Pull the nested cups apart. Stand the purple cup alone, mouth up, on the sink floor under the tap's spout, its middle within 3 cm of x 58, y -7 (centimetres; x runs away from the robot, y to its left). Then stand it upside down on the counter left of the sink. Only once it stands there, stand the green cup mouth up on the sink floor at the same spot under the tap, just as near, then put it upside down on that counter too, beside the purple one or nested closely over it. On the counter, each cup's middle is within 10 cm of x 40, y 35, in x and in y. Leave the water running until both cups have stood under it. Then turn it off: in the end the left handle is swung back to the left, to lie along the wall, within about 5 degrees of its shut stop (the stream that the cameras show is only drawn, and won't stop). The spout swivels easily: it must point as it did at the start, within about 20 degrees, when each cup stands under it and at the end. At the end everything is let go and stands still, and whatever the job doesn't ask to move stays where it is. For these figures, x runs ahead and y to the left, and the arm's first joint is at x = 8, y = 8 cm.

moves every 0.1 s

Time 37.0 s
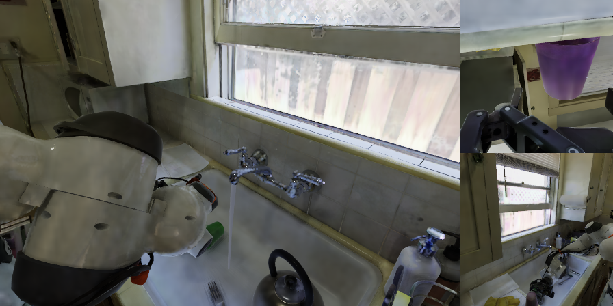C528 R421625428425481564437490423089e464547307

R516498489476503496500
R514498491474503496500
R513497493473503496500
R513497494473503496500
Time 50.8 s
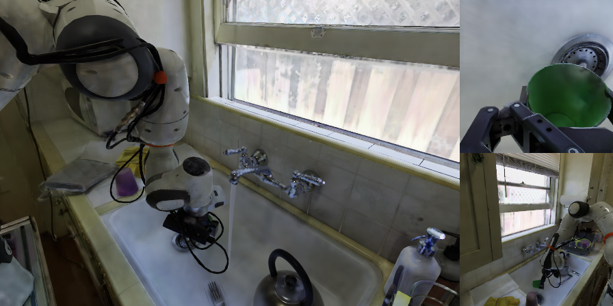C528 R476667409493596528409483537076e455508348

R485467489491474507490
R489470487488475505490
R493471486486475502490
R497473488483476500490
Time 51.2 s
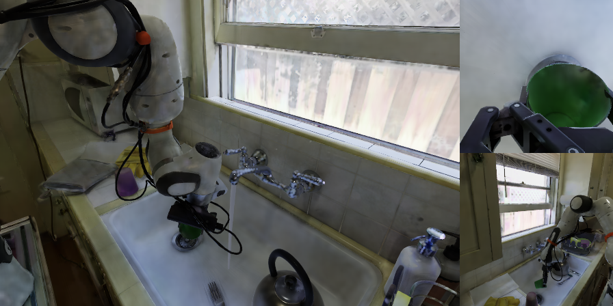C528 R470658404478597513404476513076e448498351

R501475491482477498490
R506477494481478496490
R509480495481480494490
R512483495481481493490
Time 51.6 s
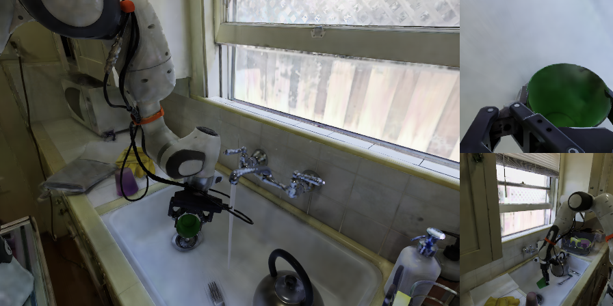C528 R469653399479597490403478495076e439492359

R514485494480482492490
R517488494480483490490
R520490495481483489490
R523492496482483488490
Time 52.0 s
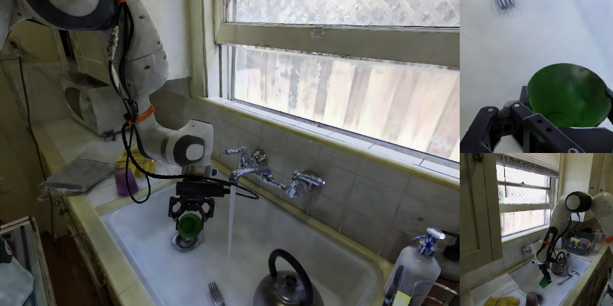C528 R471650395488595470403482483076e433491366

R526495497482483488490
R529500497482482487490
R531504498483482487490
R533509498483482486490
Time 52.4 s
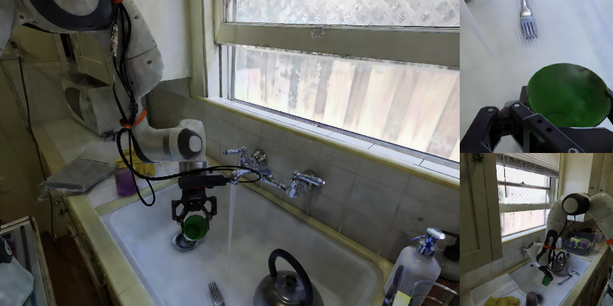C528 R478649390507587451407488466076e428494374

R534511498484482485490
R536513498484482484490
R537514499485481484490
R538515499486481483490
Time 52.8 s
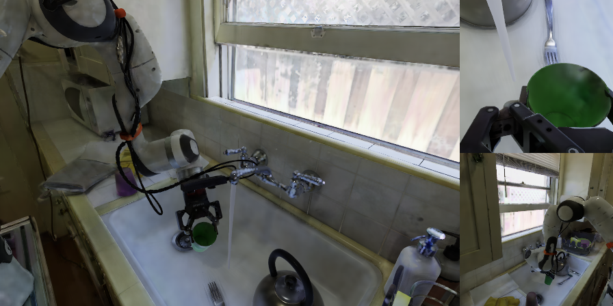C528 R486652385528575440413493451076e425500382

R539516499486480483490
R539518499486480483490
R539520500487479483490e484547534
R537522503489480484490e484549532
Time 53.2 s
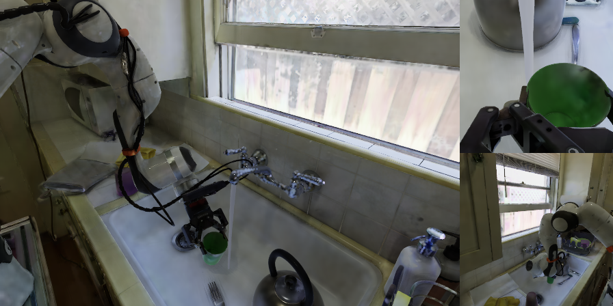C528 R496656379549561438423497436076e421510390

R533522505490482485490
R529519507492485487490
R523515511495488490490
R518513513496491492490
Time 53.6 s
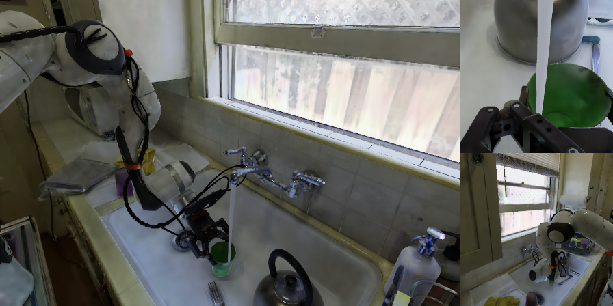C528 R502661376562550440431497427076e419520396

R515512514498492494490
R513511514499493494490
R511510514499494495490
R510510513499494495490
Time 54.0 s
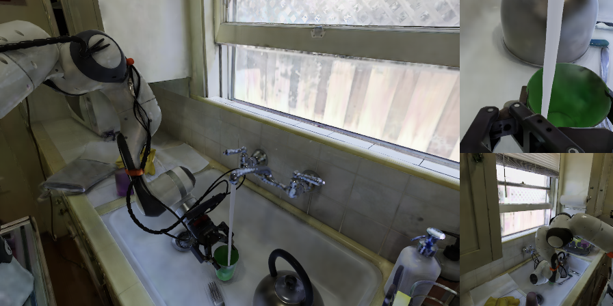C528 R505664376566547441434497425076e419525397

R509510514499494495490
R509510514499494495490
R507508514500495496490
R506505515500496496490
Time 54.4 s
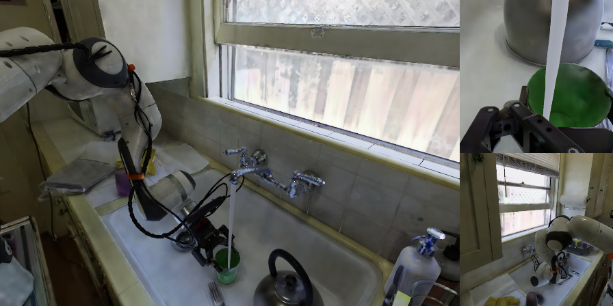C528 R506666375568545442436497423076e418528398

R505503515501497497490
R505501515501497497490
R504500515501497497490
R504501514501497497490
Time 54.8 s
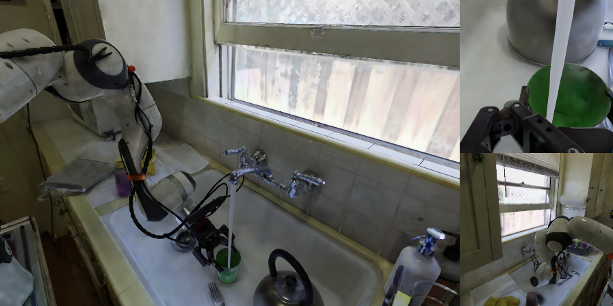C528 R507666376569545443437498423076e418529399

R503501512501497498490
R502502508
R501502504
hold
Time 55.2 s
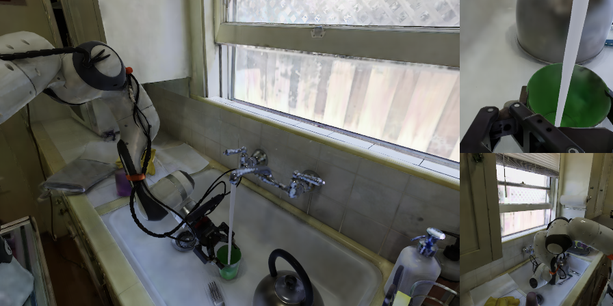C528 R507667379571543444438500421076e416530400

hold
hold
hold
hold
hold
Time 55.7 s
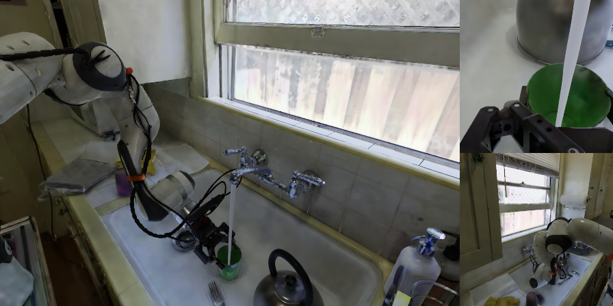C528 R507667379571543444439500421076e416531400

R499501500500501501514
R499501500500501501513
R499501500500501501513
R499501499500501501507
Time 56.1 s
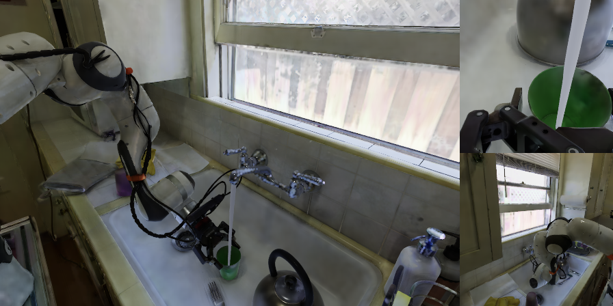C528 R507667379571543444439500421089e416531400

hold
hold
hold
R498501500
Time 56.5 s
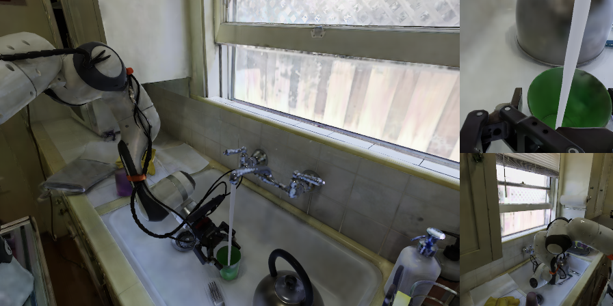C528 R508667379571543444438500421089e416531400

R498500501
R498500501
hold
R499503501499498499500
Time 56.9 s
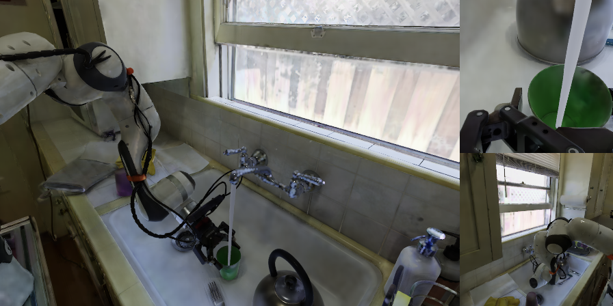C528 R507667379571544444438500421089e416531400

R500507501497496497500
R501512501496493494500
R502515501495490492500
R504515502495489490500
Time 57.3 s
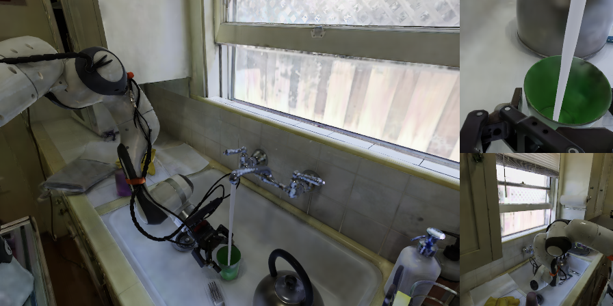C528 R506671379572542446441498419089e416534401

R505512503495489489500
R507508504496490489500
R508505504496490489500
R509504504496490489500
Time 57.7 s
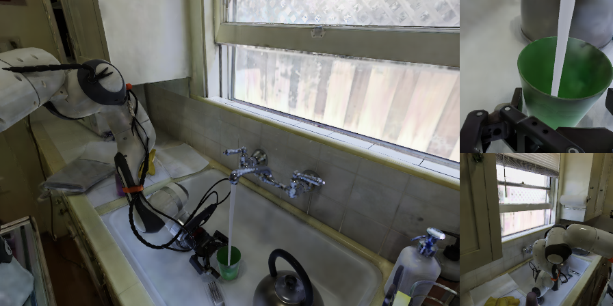C528 R505675378577537449446497416089e413541402

R509503504497490489500
R509500504498492491500
R509497504499493492500
R510494505499494493500
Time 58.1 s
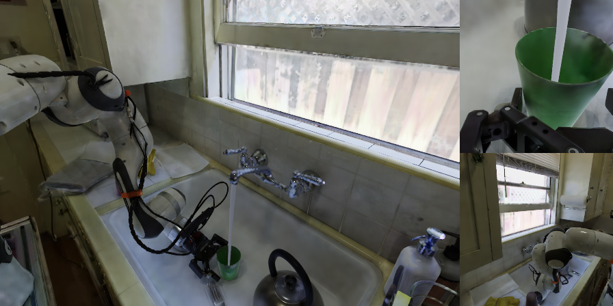C528 R505677378580534451449497414089e411545403

R509493505499495493500
R509493504499495494500
R508494504499495494500
R506495503500496495500
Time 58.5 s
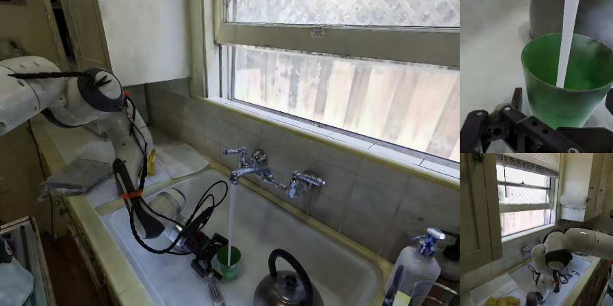C528 R507676379583531453451498413089e410546403

R503497502500497496500
R501499501
hold
hold
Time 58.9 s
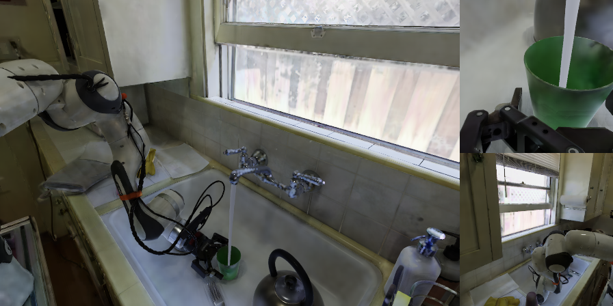C528 R507676380585529455453500412089e407547404

hold
hold
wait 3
R499500499500501501460
R499500499500501501460
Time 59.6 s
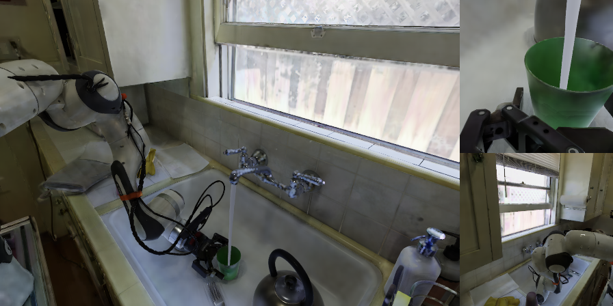C528 R507675379585528455453500411082e407547404

R499500499500501501460
R499500499500501501460
R499500500500501501460
R499501500500501501460
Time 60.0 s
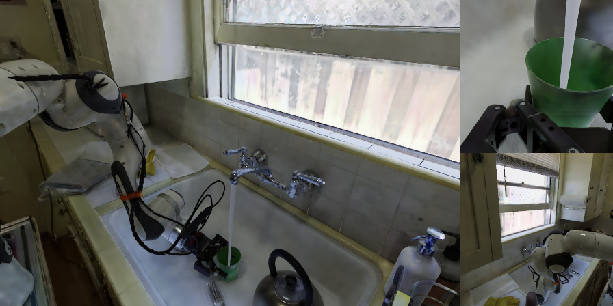C528 R508675379585528455453500412068e408547404

R499501500500501501460
hold
hold
hold
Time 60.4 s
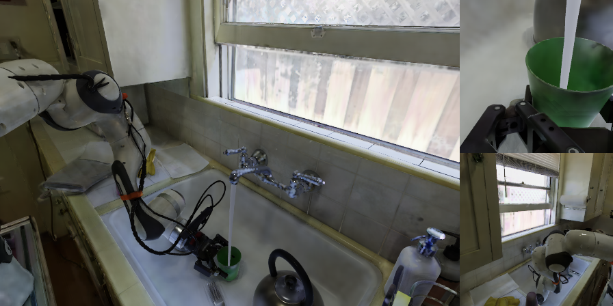C528 R508675379584529455453500412068e408547404

hold
hold
hold
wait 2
R496488503502502504490
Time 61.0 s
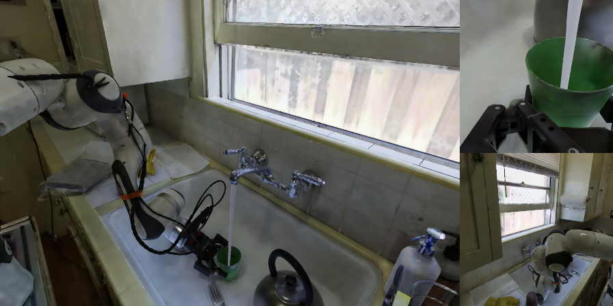C528 R508675380584529455453500412068e408547404

R493476506503504508490
R487471511506507515490
R483468512509510520490
R479471512511513524490
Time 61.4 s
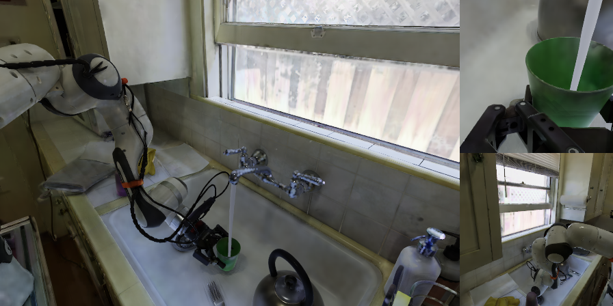C528 R506671384580538454450498413068e410537403

R476475511511513526490
R474480511512513526490
R472484511512512526490
R470487512512511526490
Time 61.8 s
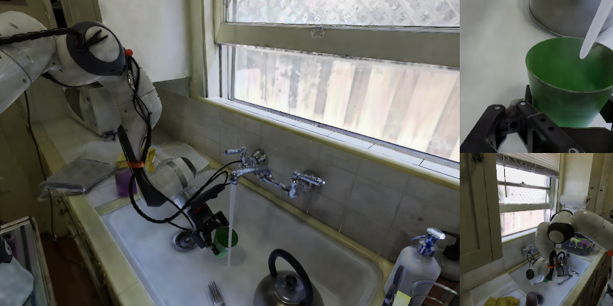C528 R500665391559563451440494420068e421518394

R468489514512510526490
R467490515512509526490
R466490516513509525490
R465489518514508525490
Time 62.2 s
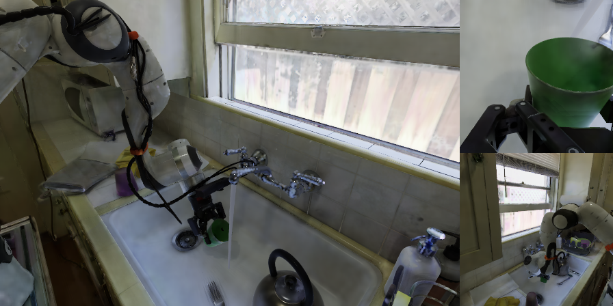C528 R493662398537581454435487425068e429508384

R464488519515507524490
R462486520515506524490
R460484520516505524490
R458482521516504523490
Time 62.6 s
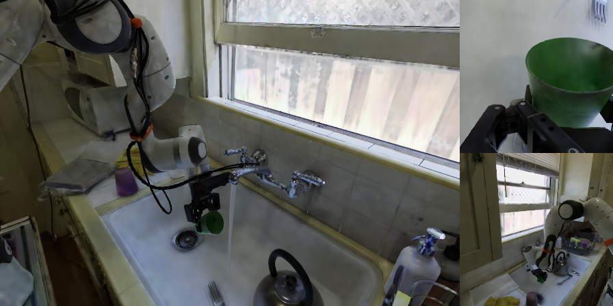C528 R484657406513593466435482426068e435501374

R456481521517504522490
R466486513512503516490
R463484513513502516490
R459482516514502517490
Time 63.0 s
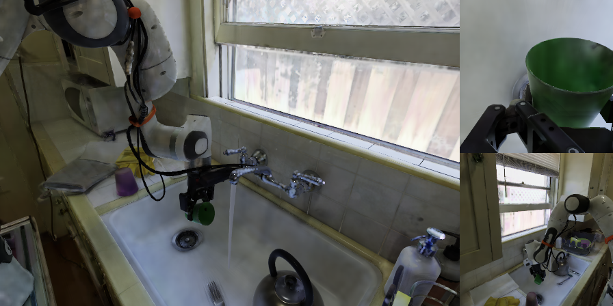C528 R476651412497597477436481425068e438496365

R453476520516502520490
R451470521517501521490
R451464520517501521490
R450461517516501522490
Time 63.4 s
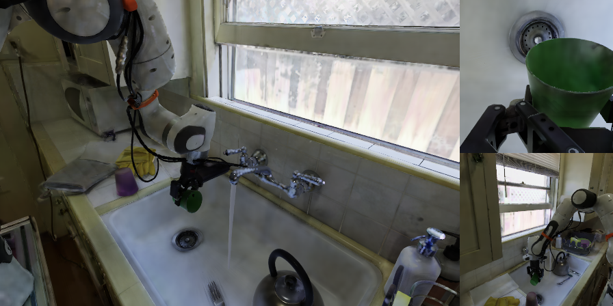C528 R462641423474597498440482422068e441491354

R449458515515501523490
R449457514514501523490
R451458513514501523490
R452458513514501523490
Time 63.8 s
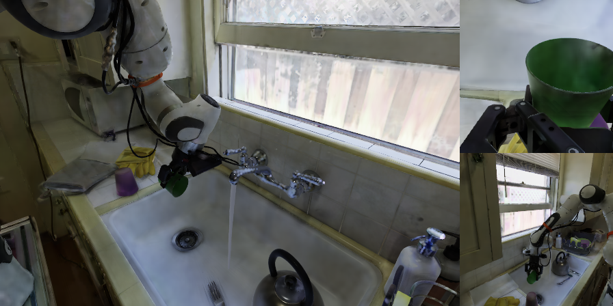C528 R449626430453588513444482419068e442487344

R454460512514501524490
R456462511514501524490
R459466510515502524490
R460469510516503524490
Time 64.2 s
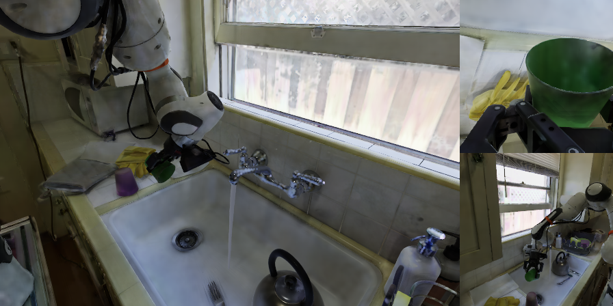C528 R438613433436573524449483416068e443486335

R462474509517504525490e520519473
R464477509518504526490e524525472
R466481508518505526490
R468484507519505525490
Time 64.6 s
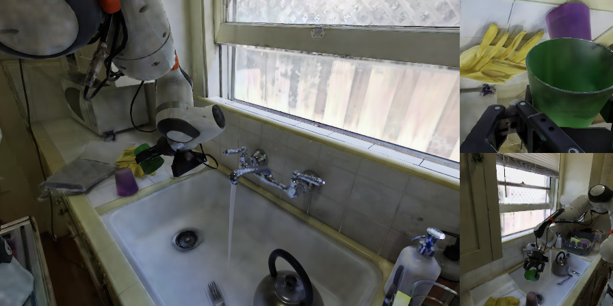C528 R429604435423553536450486414068e447490327

R469487506519506525490
R471489505520506526490
R472491504520507526490
R473493504520507526490
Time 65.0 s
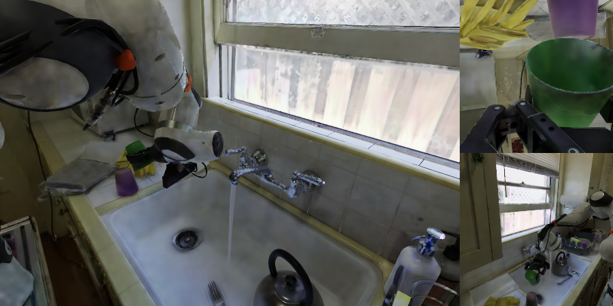C528 R423601435417533545450492414068e453498320

R473496504520507526490
R474498503520507527490
R474502502520507527490
R475505502519508527490
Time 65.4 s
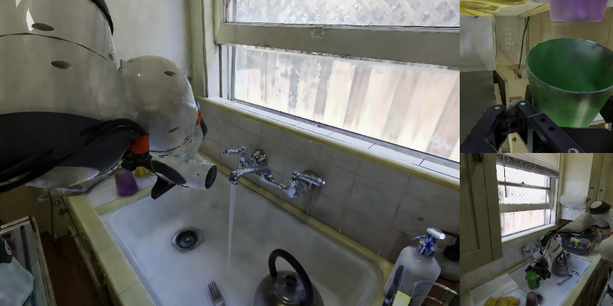C528 R417599434415507553447498415068e460514312

R481505503514506522490
R483506505511505518490
R486506506508504515490
R486507506506503512490e506546496
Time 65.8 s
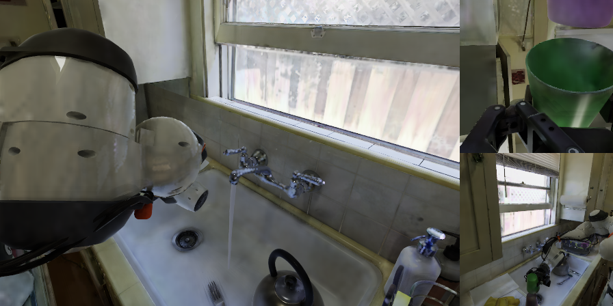C528 R412599435419486556443501418068e463530307

R486509504505502511490e504544496
R485510503505502511490
R484512501505501511490
R483513500504501510490
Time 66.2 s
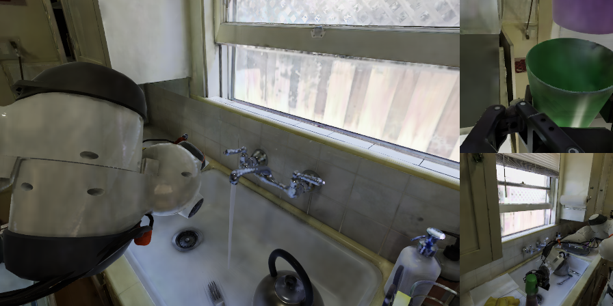C528 R410599437422477558440502420068e464537306

R485513499503500508490
R487512498501499506490
R489511497500498505490
R489510496500498504490
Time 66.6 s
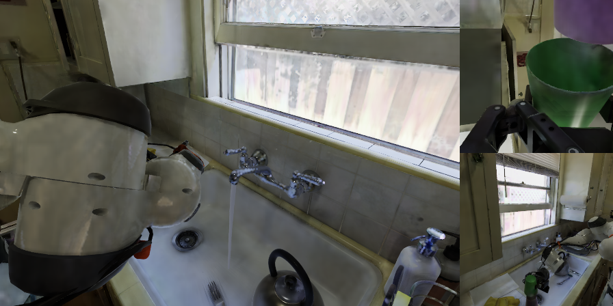C528 R409599437423474558439502421068e464541306

R489511495499498504490
R489511495499498504490
R489510496499498503490
R492507498500498503490
